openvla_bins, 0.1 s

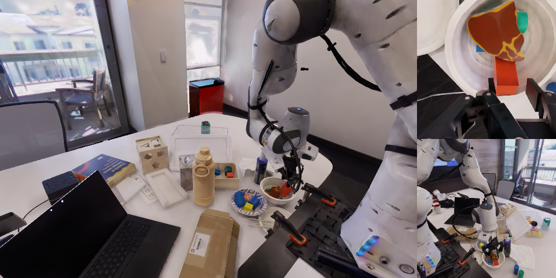R 336 182 874, 10 81 57, -17 -55 82, 41. Camera 667, 1 -88 -48

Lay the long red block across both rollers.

128 130 130 128 128 128 119
